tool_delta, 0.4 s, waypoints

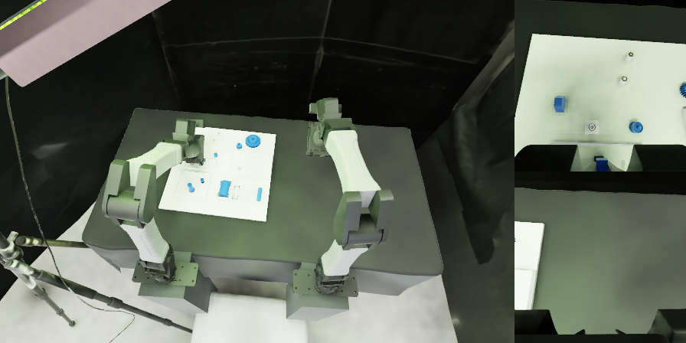R 203 781 537, 3 86 50, 100 0 -6, 32. L -209 893 588, 12 80 59, 99 -7 -10, 10. Camera 932, 1 86 52, 100 -1 0

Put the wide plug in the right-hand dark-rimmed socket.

R500500500500500500499 L499497503498500505490
